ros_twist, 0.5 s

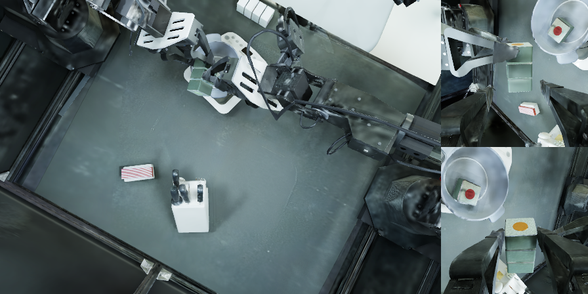R -27 -109 191, -14 65 -75, -14 73 67, 37. L 2 -56 221, 1 -76 -65, -17 64 -75, 54. Camera 152 27 778, -8 -4 -100, -47 88 0

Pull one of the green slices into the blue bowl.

right_twist: {linear: {x: 0.000, y: 0.000, z: 0.000}, angular: {x: 0.00, y: 0.00, z: 0.00}}
right_gripper: {position: 0.000}
left_twist: {linear: {x: -0.007, y: -0.033, z: -0.040}, angular: {x: 0.00, y: 0.00, z: 0.00}}
left_gripper: {position: 0.055}
